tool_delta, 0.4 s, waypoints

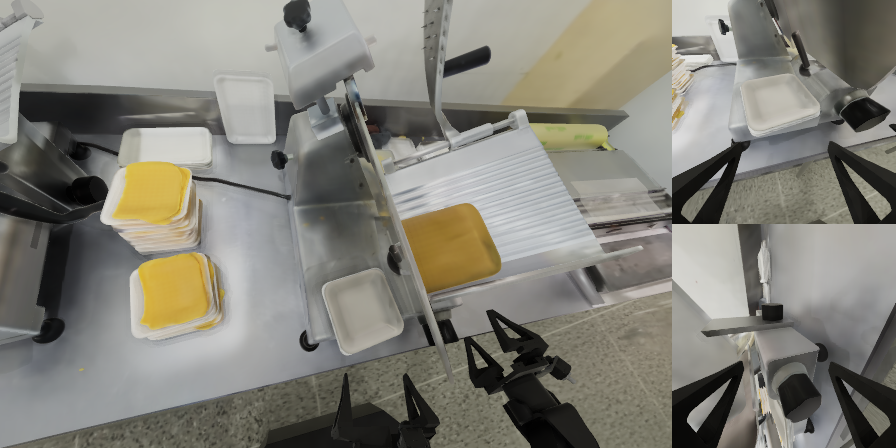R 370 461 47, -17 39 90, 9 92 -38, 99. L 150 454 -36, 2 37 93, 100 -1 -1, 99. Camera 580, 16 86 48, 98 -18 0

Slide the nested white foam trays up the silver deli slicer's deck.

R504490494502500497500 L499502507506500498487
